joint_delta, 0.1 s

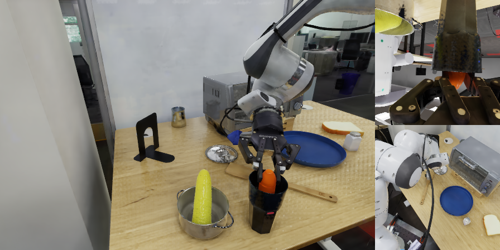R joints -10 24 9 -119 49 93 -151, 431 199 139, -46 80 -39, -86 -51 -4, 31. Camera 304 548 417, 66 -63 -42, -70 -72 -3

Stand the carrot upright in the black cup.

R500500500501499500500469
